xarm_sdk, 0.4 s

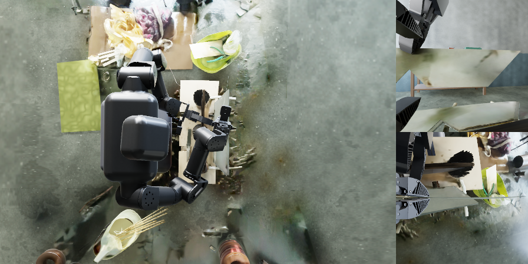R 379 95 209, 7 36 -93, 99 -16 1, 2. L 346 70 167, 94 -34 -1, -1 2 -100, 94. Camera 213 11 1996, 2 1 -100, 100 1 2
right.set_servo_cartesian([378.6, 95.4, 209.5, 179.5, -21.7, 80.8])
right.set_gripper_position(14)
left.set_servo_cartesian([345.5, 70.1, 167.0, -90.8, 0.7, -109.7])
left.set_gripper_position(850)

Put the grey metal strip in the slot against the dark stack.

right.set_servo_cartesian([362.2, 85.7, 204.4, 179.8, -22.2, 82.2])
right.set_gripper_position(0)
left.set_servo_cartesian([296.7, 105.5, 171.4, -94.1, 0.0, -116.1])
